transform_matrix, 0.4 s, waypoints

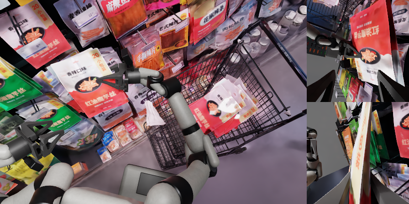R 418 122 1263, -30 92 24, 87 37 -32, 23. L 209 202 1304, 73 -45 -52, 38 89 -23, 60. Camera 116 -202 1954, 32 17 -93, 19 -98 -11
right matrix: 0.384 0.874 -0.298 0.418 -0.117 0.366 0.923 0.122 0.916 -0.320 0.243 1.263; gripper: 0.023
left matrix: -0.562 0.384 0.732 0.209 0.031 0.895 -0.445 0.202 -0.826 -0.228 -0.515 1.304; gripper: 0.060

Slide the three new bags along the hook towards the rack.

right matrix: 0.341 0.912 -0.226 0.455 -0.217 0.311 0.925 0.132 0.915 -0.266 0.304 1.280; gripper: 0.016
left matrix: -0.562 0.384 0.733 0.209 0.031 0.895 -0.445 0.202 -0.827 -0.228 -0.515 1.304
